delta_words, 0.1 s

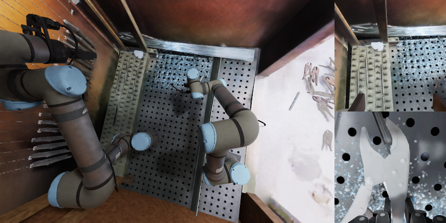R 62 1067 338, 3 100 3, -99 3 -15, 21. L -416 448 309, 13 88 46, 97 -1 -25, 87. Camera 1165, -14 98 11, 99 14 0

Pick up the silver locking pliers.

R left 1 down 6 near 1 tipaway 0 close 21
